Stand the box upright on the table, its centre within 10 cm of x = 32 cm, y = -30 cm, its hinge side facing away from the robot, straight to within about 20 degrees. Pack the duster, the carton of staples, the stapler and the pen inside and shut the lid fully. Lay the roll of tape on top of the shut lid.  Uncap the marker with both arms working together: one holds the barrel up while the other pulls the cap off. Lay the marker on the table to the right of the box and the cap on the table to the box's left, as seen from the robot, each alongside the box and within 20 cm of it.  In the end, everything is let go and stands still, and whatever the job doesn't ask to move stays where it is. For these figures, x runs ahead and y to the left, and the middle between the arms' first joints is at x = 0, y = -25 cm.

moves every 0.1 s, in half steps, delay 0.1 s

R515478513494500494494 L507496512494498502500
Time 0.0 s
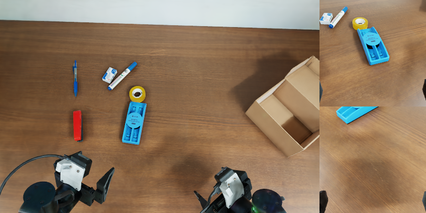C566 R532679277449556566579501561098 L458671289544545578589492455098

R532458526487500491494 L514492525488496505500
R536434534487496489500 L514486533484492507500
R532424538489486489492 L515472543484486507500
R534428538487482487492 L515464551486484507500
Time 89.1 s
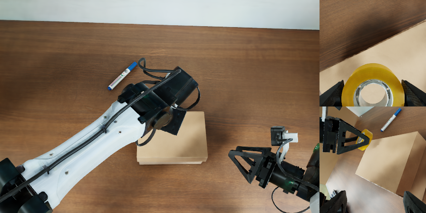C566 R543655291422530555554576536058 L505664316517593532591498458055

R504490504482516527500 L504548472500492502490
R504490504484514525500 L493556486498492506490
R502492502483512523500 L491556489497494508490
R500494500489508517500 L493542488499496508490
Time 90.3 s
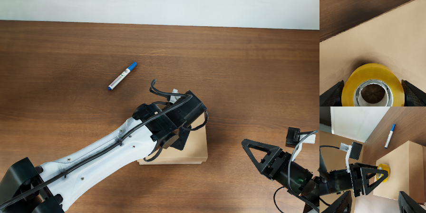C566 R549650295430521568536593509048 L507674310514594531592499461055

R508494507481510523500
R506496504485506519500
R502498500489504513500
R500500500495500508500
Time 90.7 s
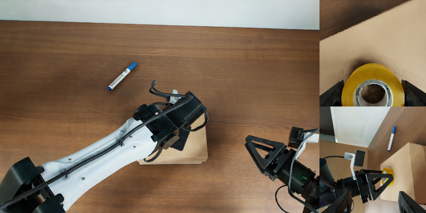C566 R551649296432519571528596501048 L507674310513594531592500462055

hold
hold
hold
hold
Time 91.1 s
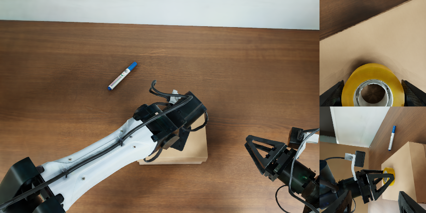C566 R551650296432519570526597499048 L507674310513594531592500462055

hold
hold
hold
hold
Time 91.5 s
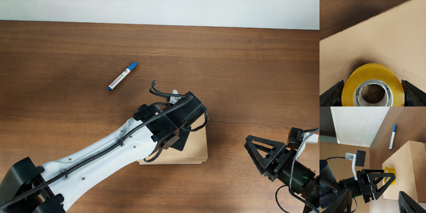C566 R550650296431519570525597498048 L507674310513594531592500462055

L500500500500500500521
L500500500500500500521
L500500500500500500518
hold
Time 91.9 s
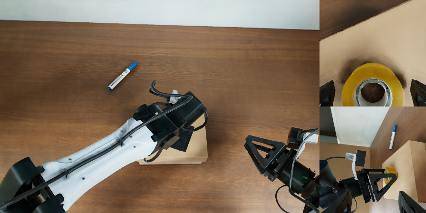C566 R550650296431519570524597498048 L507674310513594531592500462074

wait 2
L502458502502500496500
L504416504506500494500
L496394530509504489500
L485390555515506485500
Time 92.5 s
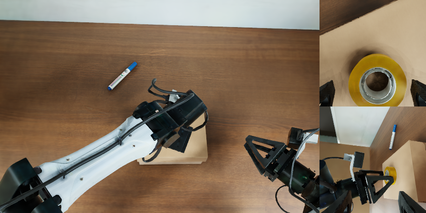C566 R550650296431519570524597498048 L505671309510595529592502462075

L466432564511510489493
L454470571508512494493
L454498567504514496500
L471502550502514496500
